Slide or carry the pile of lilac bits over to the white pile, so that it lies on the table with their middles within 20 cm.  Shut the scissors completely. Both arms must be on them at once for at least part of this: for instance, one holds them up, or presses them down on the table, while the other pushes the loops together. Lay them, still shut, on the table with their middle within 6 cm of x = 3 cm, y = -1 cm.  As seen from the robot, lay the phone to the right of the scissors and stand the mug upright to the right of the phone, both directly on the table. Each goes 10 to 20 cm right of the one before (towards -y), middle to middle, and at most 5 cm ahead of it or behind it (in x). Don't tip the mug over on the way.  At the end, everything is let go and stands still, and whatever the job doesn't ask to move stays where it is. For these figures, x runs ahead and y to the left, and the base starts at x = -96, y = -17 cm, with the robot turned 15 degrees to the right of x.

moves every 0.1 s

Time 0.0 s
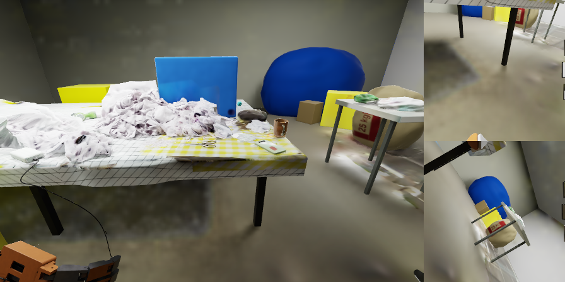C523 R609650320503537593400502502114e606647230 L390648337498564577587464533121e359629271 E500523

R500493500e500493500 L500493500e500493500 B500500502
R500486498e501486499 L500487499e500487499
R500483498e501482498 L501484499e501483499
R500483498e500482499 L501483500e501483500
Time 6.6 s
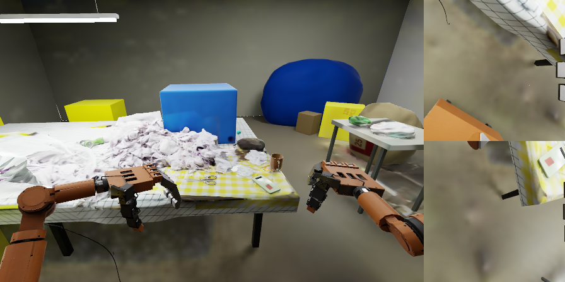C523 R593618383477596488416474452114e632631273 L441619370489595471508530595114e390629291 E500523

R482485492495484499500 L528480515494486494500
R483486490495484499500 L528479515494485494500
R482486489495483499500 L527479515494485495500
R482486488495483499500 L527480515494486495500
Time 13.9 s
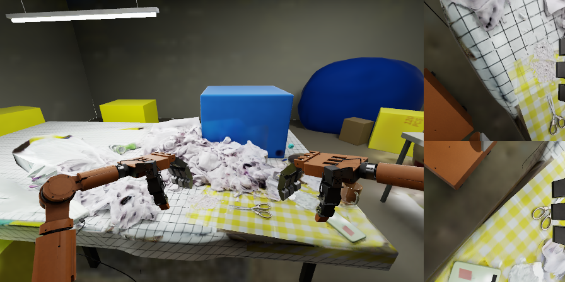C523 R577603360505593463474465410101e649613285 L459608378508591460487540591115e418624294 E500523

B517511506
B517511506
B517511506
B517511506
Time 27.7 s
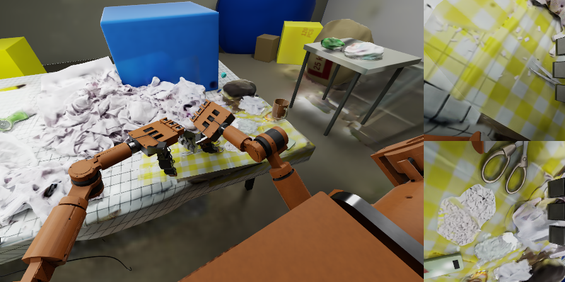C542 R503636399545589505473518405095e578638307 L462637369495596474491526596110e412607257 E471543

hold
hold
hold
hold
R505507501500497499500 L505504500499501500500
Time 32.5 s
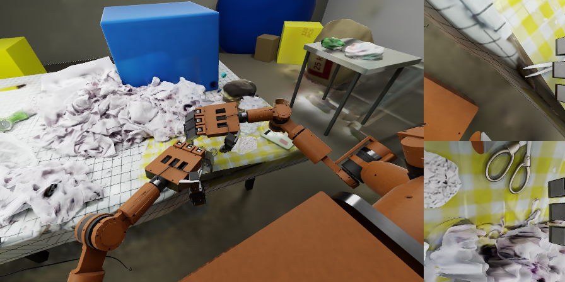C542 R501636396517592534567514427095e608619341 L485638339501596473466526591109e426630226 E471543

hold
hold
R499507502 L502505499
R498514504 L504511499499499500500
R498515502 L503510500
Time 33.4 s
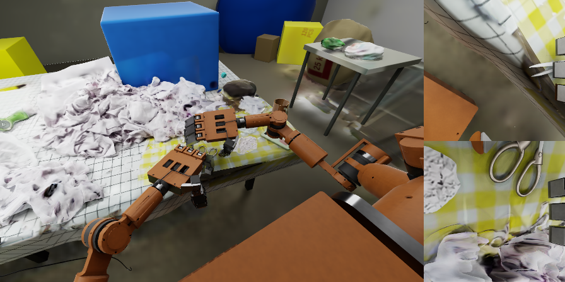C542 R500645398517593534568514428095e606621339 L486642340503596473465527590110e426631225 E471543

hold
hold
hold
R500501500
R500502501
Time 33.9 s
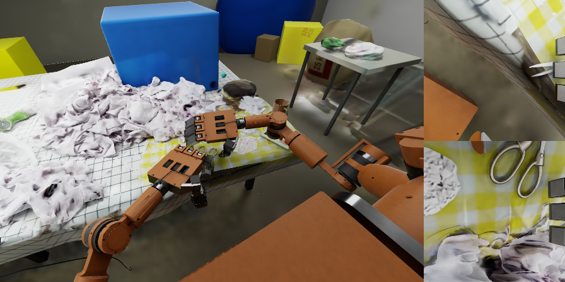C542 R500645398517593534568514428095e606622339 L486642340503596473465527590109e426631225 E471543

R500502500
R500500500
R500500500
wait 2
R500499500 L500501500
R500498500
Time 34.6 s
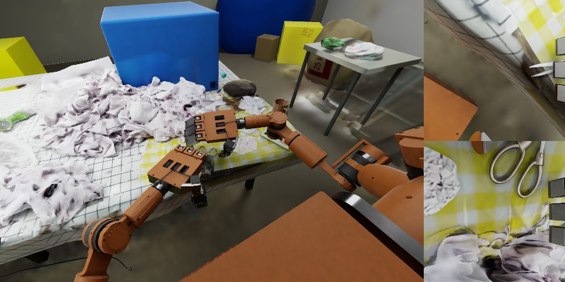C542 R500645398517593534568514428095e606622339 L486642340503596473465527590110e426631225 E471543

R499499500 L500501500
R498500501 L500502500
R497500501500500500491
R497500500500500500491
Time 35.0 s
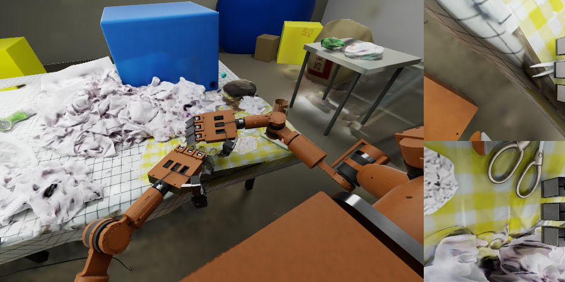C542 R499645398517593534568514428085e605622339 L486643340503596473465527590110e425631225 E471543

R497500500500500500496
R497501500500500500495
R497501501500500500496
R497500501500500500494
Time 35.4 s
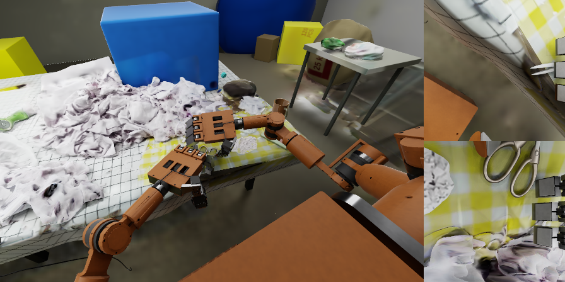C542 R498646398517593534568514428074e604622339 L486643340503596473465526590110e425631225 E471543

R498500501500500500496
R498501500500500500493
R498500500500500500495
R498500500500500500493
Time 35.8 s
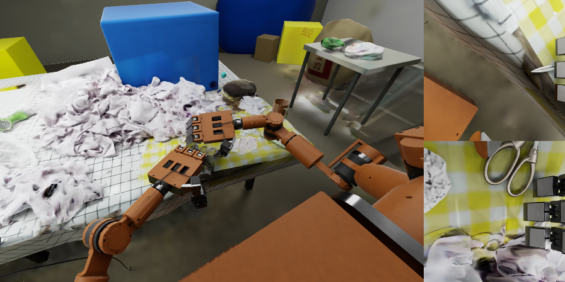C542 R497646398516593534568514428060e603622340 L486643340503596473465526590110e425631225 E471543

R500501500500500500495
R500500500500500500492
hold
hold
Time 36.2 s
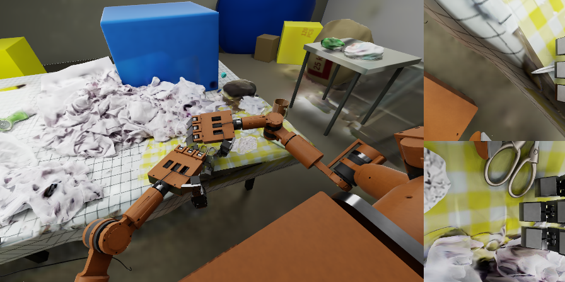C542 R497646398516593534568514428053e603622340 L486643340503596473465526590110e425631225 E471543

hold
hold
L494490498
L489480495
R498496499 L480477493
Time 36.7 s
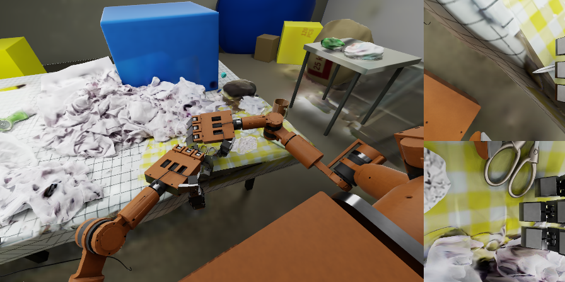C542 R497646398517593534568514428053e603622340 L484639337503596472466528590110e425631224 E471543

R497491499 L472477492
R494489499 L466479490e490503497
R490487498 L461479489e489503497
R488485498 L461479487
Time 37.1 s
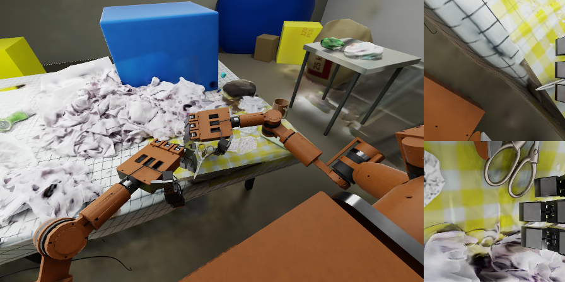C542 R495643398517592534568514428053e602621341 L470630334503596472466527590110e421632224 E471543

R486485497 L458479487
R492491499 L476489493
R498497500 L494496499e502500500
Le506500499
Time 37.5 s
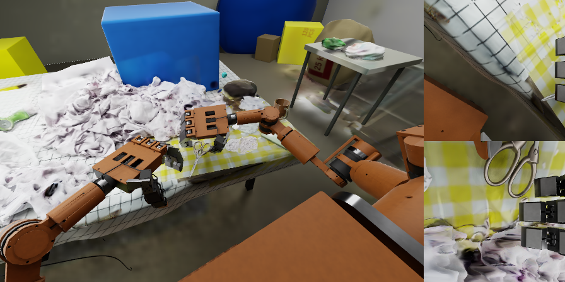C542 R491639397517592534568514428053e600620342 L459625331502596473465526590110e414633225 E471543

hold
hold
hold
R480500493500504500500 L476493500500498500500
R459499485500509500500 L451487501499496499500
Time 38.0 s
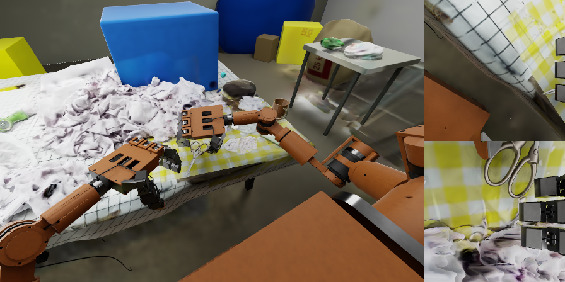C542 R485638396518593533564514425053e598621342 L454624330504596471465529589110e412632225 E471543

R453499483500510500500 L443486502499496499500
R453500484501510500500 L443484501499496498500e485495510
R453499485501510500500e467508490 L443484501499496498500e489494512
R453499485501510500500e463507489 L444484501498496498500
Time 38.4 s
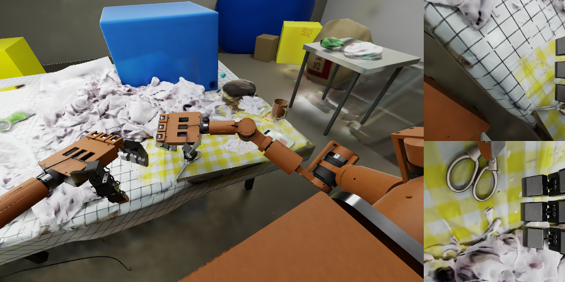C542 R468639389523593530554513417052e588624339 L431618331508595470460530586110e405631229 E471543

R453500484501510500500 L444484501498496498500
R453498485502510500500 L444484501499496498500
R456500485502508500500 L443484501499496499500e478488512
R459502485501508500500 L443484501499496499500e480486514
